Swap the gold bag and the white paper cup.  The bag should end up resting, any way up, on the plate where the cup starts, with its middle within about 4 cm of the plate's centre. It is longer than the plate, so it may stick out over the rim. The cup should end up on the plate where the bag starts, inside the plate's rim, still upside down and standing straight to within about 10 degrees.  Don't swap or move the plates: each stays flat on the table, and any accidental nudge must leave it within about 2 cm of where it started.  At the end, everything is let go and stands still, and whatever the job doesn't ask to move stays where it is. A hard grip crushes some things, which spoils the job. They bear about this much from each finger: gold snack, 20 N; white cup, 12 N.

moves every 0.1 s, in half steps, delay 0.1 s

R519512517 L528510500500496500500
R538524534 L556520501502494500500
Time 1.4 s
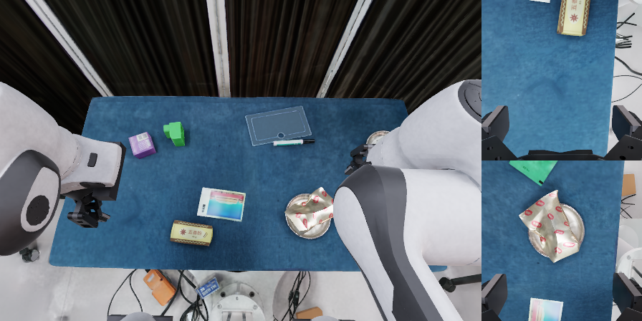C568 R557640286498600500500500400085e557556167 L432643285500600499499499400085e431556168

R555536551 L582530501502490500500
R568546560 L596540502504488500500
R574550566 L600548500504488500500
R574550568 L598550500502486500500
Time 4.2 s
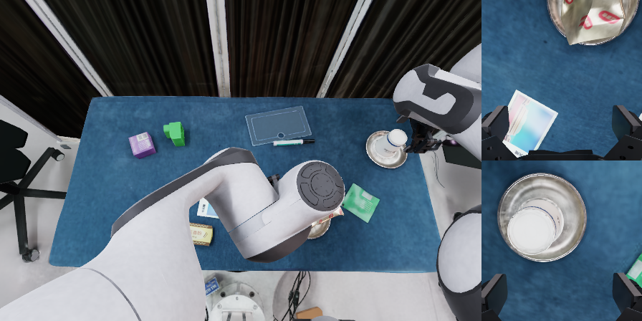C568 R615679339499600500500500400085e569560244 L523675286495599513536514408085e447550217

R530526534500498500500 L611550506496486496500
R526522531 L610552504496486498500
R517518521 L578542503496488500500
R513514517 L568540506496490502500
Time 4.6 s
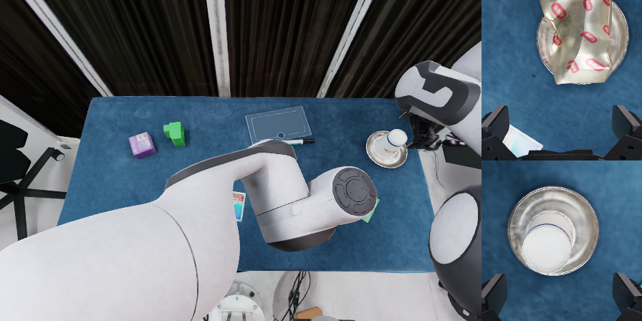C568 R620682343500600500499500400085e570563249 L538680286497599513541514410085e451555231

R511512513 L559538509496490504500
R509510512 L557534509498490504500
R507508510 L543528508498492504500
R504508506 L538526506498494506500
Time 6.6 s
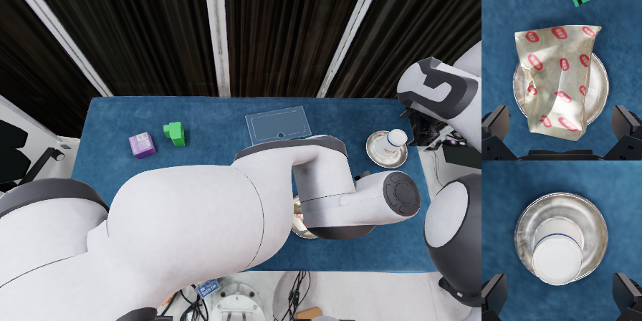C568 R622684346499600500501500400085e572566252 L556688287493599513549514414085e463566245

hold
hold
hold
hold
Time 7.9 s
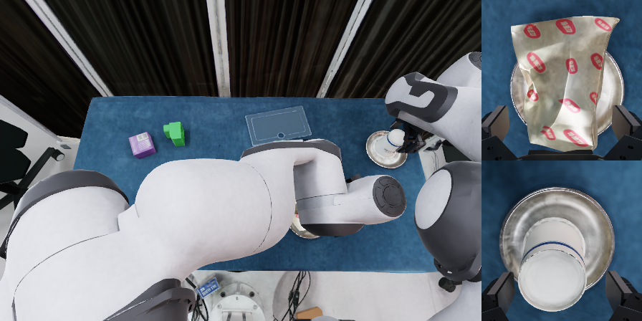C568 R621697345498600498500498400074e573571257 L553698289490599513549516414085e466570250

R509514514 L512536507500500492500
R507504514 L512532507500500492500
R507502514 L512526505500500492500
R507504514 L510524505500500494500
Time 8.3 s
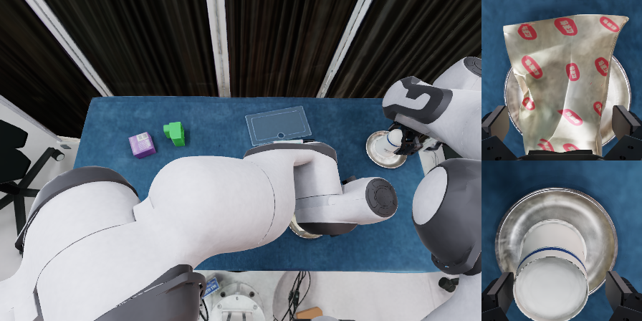C568 R621700345498600498500498400074e574572259 L553704290490599513549516414085e467573252

R507504510 L510520505502500494500
R504506506 L510520507502502494500
R502506504 L510522507500502492500
R502506502 L510522507500500492500
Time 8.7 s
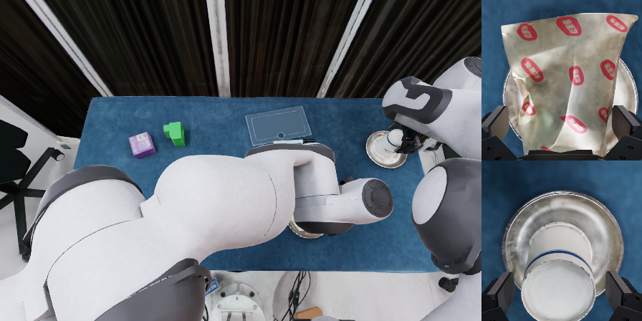C568 R622700346499600500501500400074e574573259 L552706291490599513548516414085e468574253

L510518507500500492500
L510514505500500494500
L512508503500500494500
L512504501500500494500
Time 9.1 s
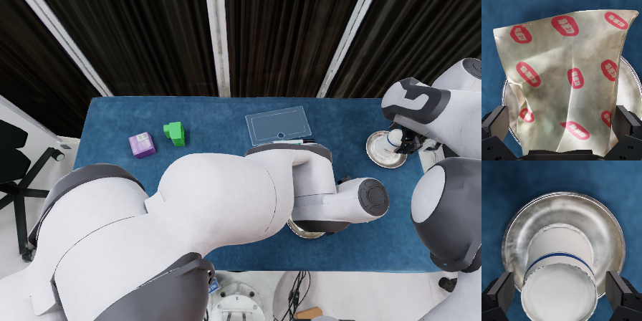C568 R622700346499600500501500400074e574573259 L552708292490599513548516414085e469576254

L512502501500500494500
L512502501500500494500
L510504501
L506504500
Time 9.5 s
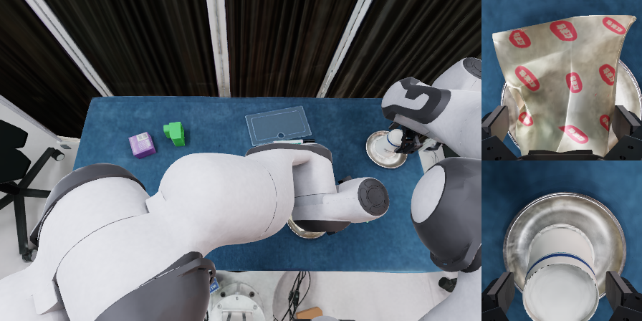C568 R622700346499600500501500400074e574573259 L553708292492599513549515414085e469576254

L502502500
hold
hold
hold
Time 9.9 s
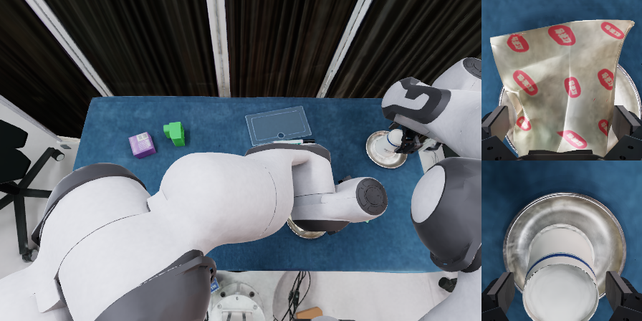C568 R622700346499600500501500400074e574573259 L554709292493599513549515414085e469576254

hold
R498500498500500500486 L498506500
R498502498500500500486 L498512500
R498502498500500500489 L498518500
R498504498 L498522500
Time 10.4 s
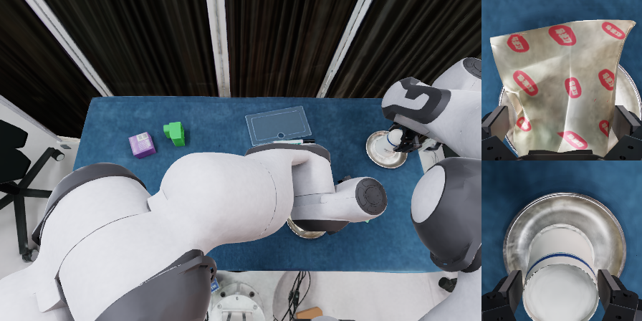C568 R622700346499600500501500400060e574573259 L554710292493599513549514414085e469576254

R498504498 L498522502
R498504498 L500520502
L502512502
L502508502
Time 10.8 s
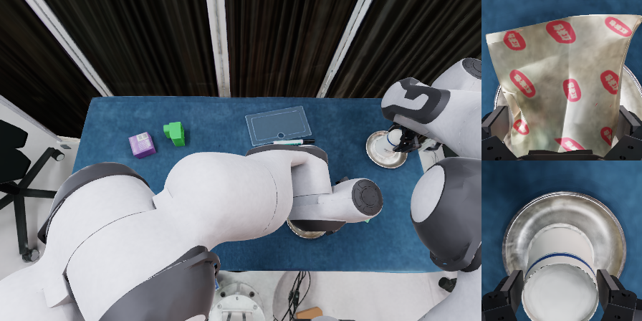C568 R622701346499600500501500400060e574573259 L553712292493599512549514414085e470578255

L504502502
L502500504
L502500504
hold
hold
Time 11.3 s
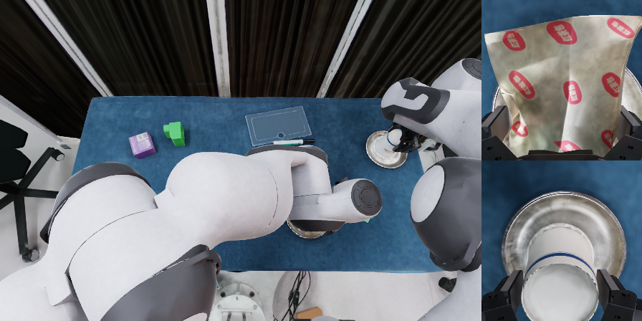C568 R622701346499600500501500400060e574573260 L553713292493599512549514414085e470578255

hold
hold
hold
R500514498 L500500500500500500489
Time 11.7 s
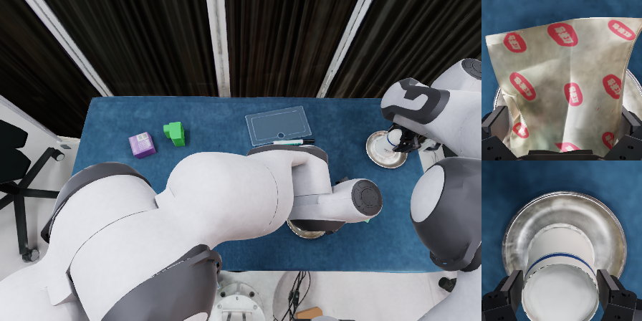C568 R622701346499600500501500400060e574573260 L553713292493599513549514414085e470578255

R500528500 L500498500500500500489
R500526500 L500498500500500500492
R502520500
R502512500
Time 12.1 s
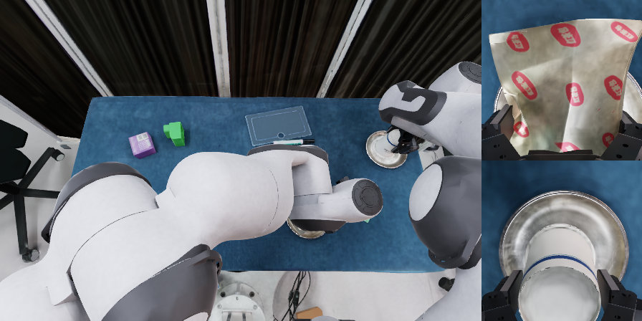C568 R622703346500600500500500400060e574574260 L554713292493599513549515414074e470578255

R502512500
R502492500 L498480498
R502470500 L498460498
R502442500 L498430498
R502412500 L496404496
R502388498 L492382494
R500374492 L486374493
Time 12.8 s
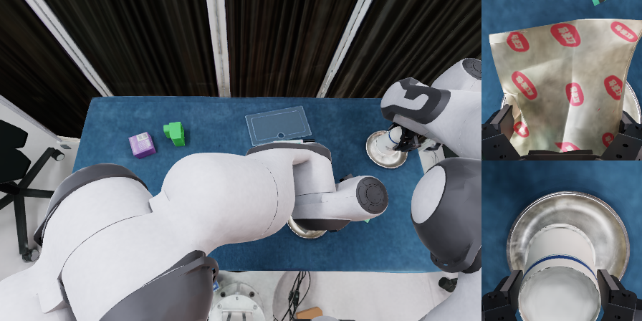C568 R622699347499600502500502400060e574572258 L556707293495599514550514415074e469576253

R501400488 L479404491
R503432486494500498500 L475438489498504504500
R503464484492500498500 L473470486496504504500
R505484484490500499500 L471488482494502504500
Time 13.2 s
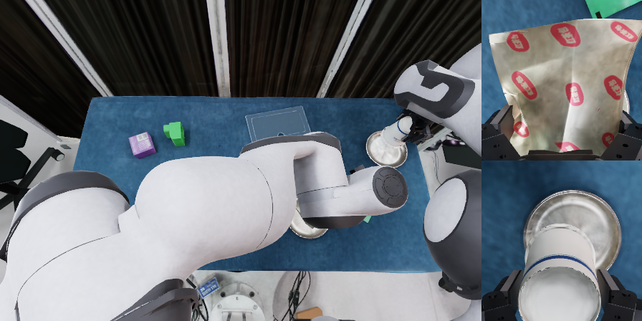C568 R621686348498600503501503400060e573567253 L557694294495599516550516415074e466570249

R503490488492502498500 L473492482492502504500
R504490496 L477488483494502504500
R500490502 L481486487
R498492504 L486486493
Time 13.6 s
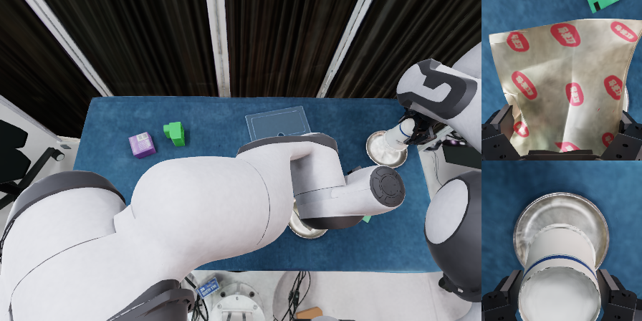C568 R622685346499600499501499400060e572567253 L555695293494599513549514414074e465569249

R498494504 L492488494
L496494496
hold
hold
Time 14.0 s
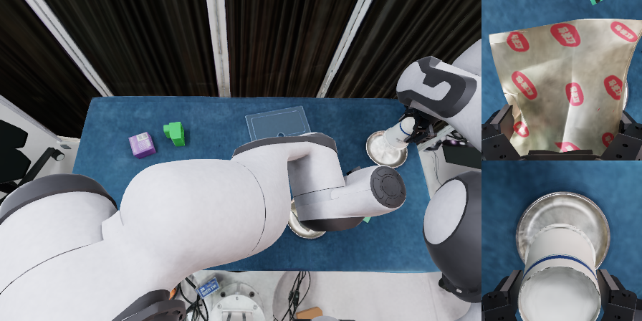C568 R622684346499600499500499400060e572567253 L553693292493599513549515414074e464568247

L502504502
L504504504
L504504504
L504504504
L504504504
L504504504
L504504504
R479500481 L483502523
R458500464 L462500540
R437498448 L441500558
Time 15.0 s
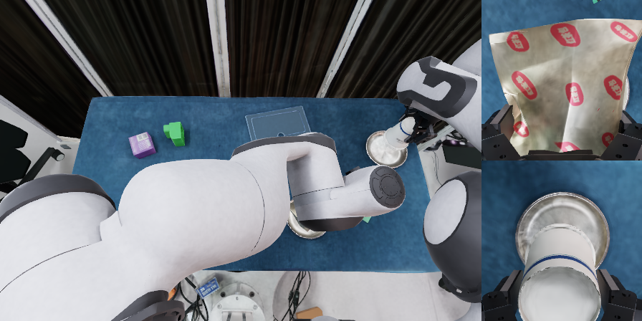C568 R621684346499600499500499400060e572566252 L552693293493599513549515414074e463567247

R422494436 L430498566
R420490433 L424496565
R420490429506500498500 L425492560
R422490428506500498500 L427488556
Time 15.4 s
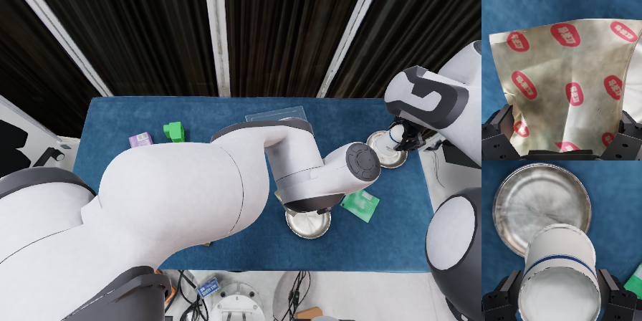C568 R611684339498600497500497400060e569562247 L542693303491599512549514414074e459567250

R424490428508500498500 L429486554
R424490428508500498500 L429486554
R422490430508500498500 L429486554
R422490430506500498500 L427488556
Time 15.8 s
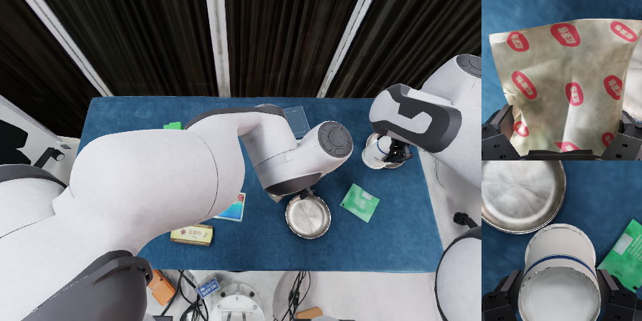C568 R601683330499600497501497400060e565557238 L532693313491599511549514414074e455566251

R420490433508500500500 L427490556
R422490434508500500500 L431506554
R424490434508500500500 L435518552
R424490434508500498500 L456534537
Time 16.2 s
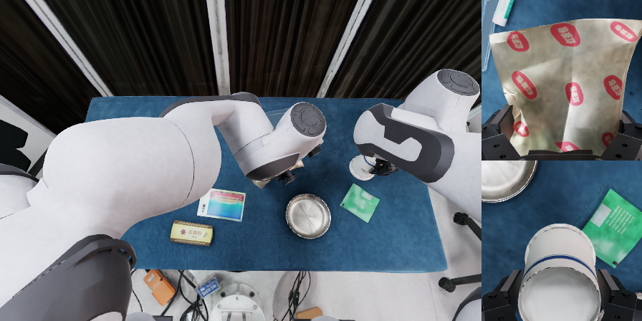C568 R590683320498600496501496400060e562553229 L521693323491599512550514414074e451566252

R424490434508502498500 L475546523
R424490434508502498500 L493556512
R424490436508500500500 L501560510502504496500
R424490436508500500500 L505556510504504498500
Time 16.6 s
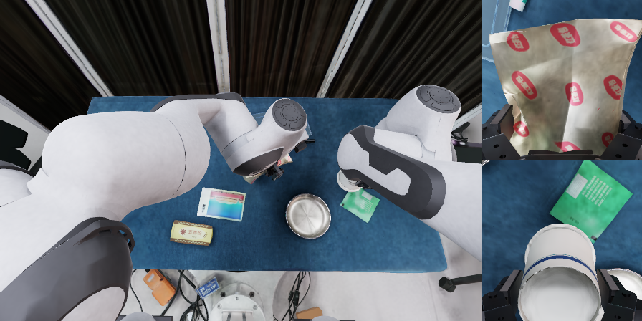C568 R579682311499600496501496400060e561550220 L515698326492599511550514415074e450567255

R426490438510500499500 L509552510504504498500
R426490438510500499500 L513546511506504498500
R426490438510500499500 L515540511506502498500
R426490438508500498500 L517534513506500498500
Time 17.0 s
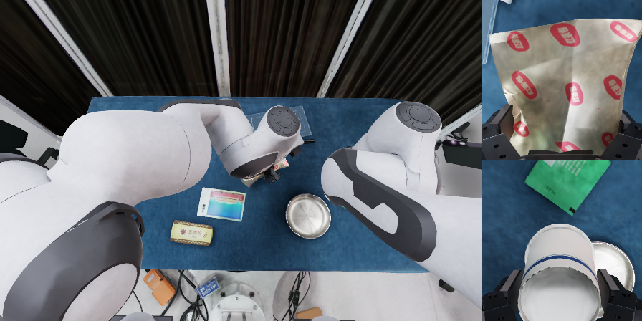C568 R568682302498600496501496400060e559548211 L514705326492599510549512414074e451570258

R426492438508502498500 L517530515506500498500
R430508442508502500500 L517526517508500498500
R435524444508502500500 L515524517508500498500
R451548459508502500500 L515520515508500498500
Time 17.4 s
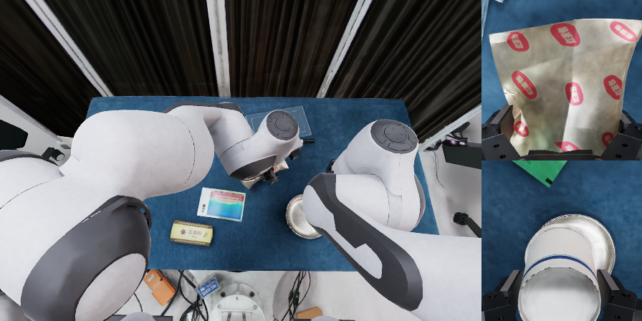C568 R557682294499600496501496400060e558548202 L514709326493599510548512413074e452572260

R464562472508502502500 L515518515506500498500
R479556485508502502500 L515514515506500498500
R488556497506502502500 L515512515506500500500
R492552504 L515510515508500500500
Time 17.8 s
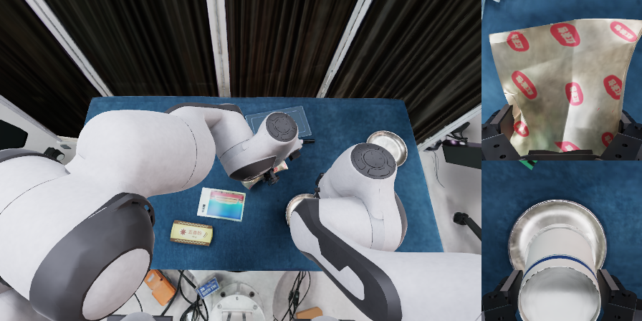C568 R552689288500600498501498400060e557548203 L514711326493599510548512413074e452573261

R492550508 L513510513508500500500
R492544508 L513510513506500498500
R492540508 L513510513506500498500
R492534508 L513508513506498498500
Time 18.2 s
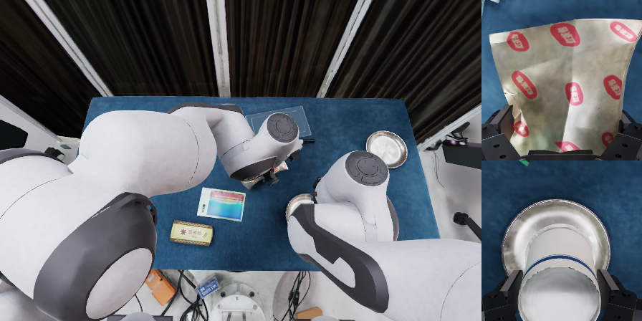C568 R552695288500600498501498400060e557548209 L514711326492599510548513413074e452574261

R492530508 L513508513506500498500
R492528508 L515508513506500498500
R493526510 L515508513506500498500
R493524510 L513508511
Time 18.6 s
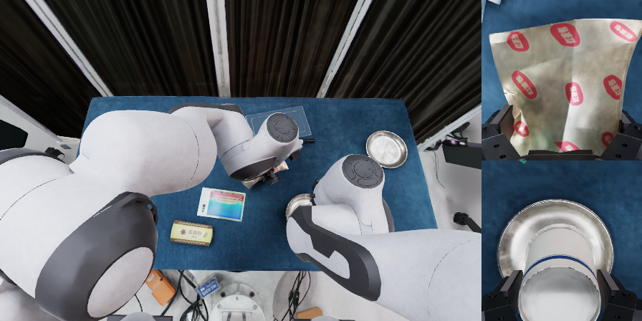C568 R552698288500600498501498400060e556549214 L515711327493599511548513413074e453574261

R493518510 L508506508
R493514510 L504502504
R493508510
R493506510
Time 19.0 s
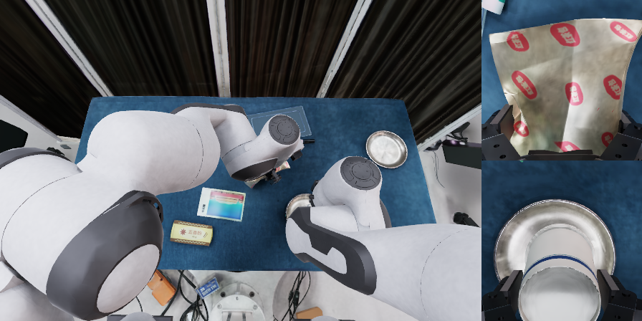C568 R552700288500600497501497400060e556549216 L516712328493599512548514414074e454575262

R493504510
R493504510
R492506508
R496504504
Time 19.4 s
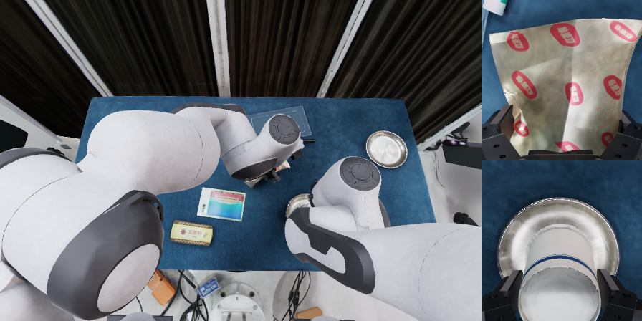C568 R552700289500600499501499400060e556549217 L516712328493599513549514414074e454575262

R498504502
hold
hold
hold
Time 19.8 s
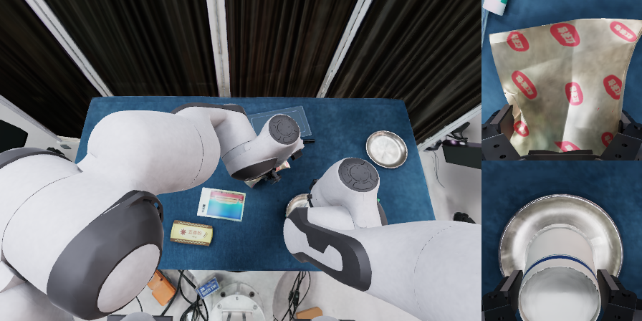C568 R551701289499600500500500400060e556549218 L516712328493599513549514414074e454575262

hold
R502498500500500500525 L498498498500500500511
R502496500500500500525 L498496498500500500511
R502496500500500500522 L502480494500500500508
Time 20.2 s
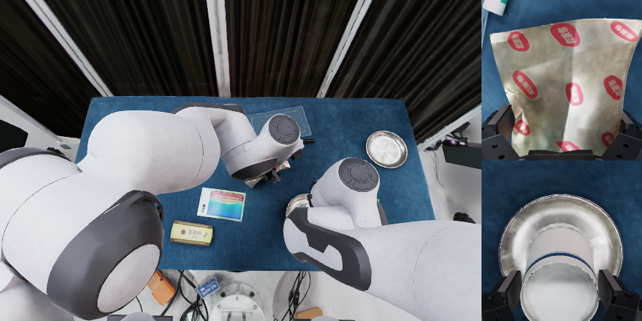C568 R551701289499600500500500400067e556549218 L516712328493599513549514414080e454575262

R502496500500500500513 L503464490
R502496500 L505438484
R502496500 L507420476
R502496500 L502404468
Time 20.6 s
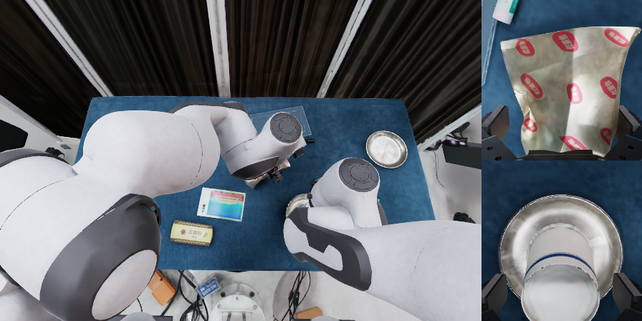C568 R551701289499600500500500400085e556549218 L518708329494599515549515414085e453573260

R500496500 L496396464
R500480500 L490394465494500504500
R500462500 L486396465494502504500
R500438498 L476400463494502504500
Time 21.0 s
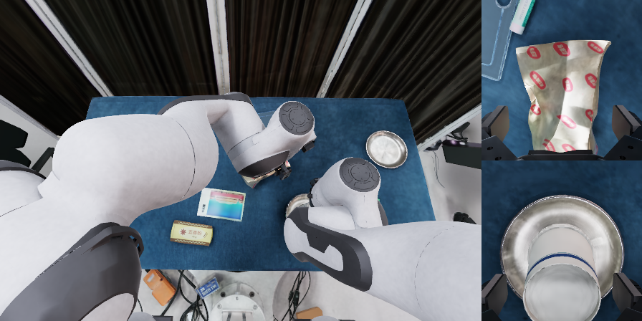C568 R551700289499600500500500400085e556549216 L520694327495599516550516415085e452566252

R500418496 L466406460492502502500
R498404498500494500500 L443420453492502502500
R496398498502490500500 L425432448492502502500
R479420515502482500500 L405454446494502504500
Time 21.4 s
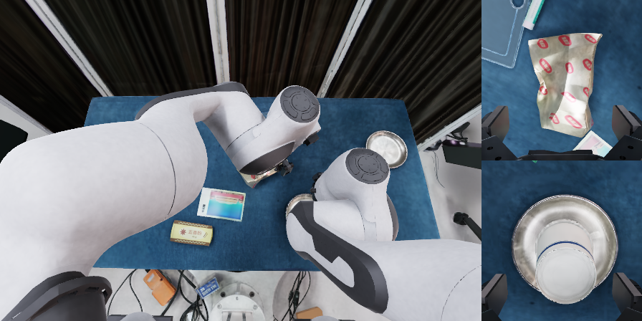C568 R551690290499600500500500400085e556548207 L518680325495599515550516415085e449560243

R462444530504476500500 L394472442494502504500
R445474545502472502500 L390486440494502504500
R433500554500470502500 L392494442496502502500
R431516560498470502500 L397498446
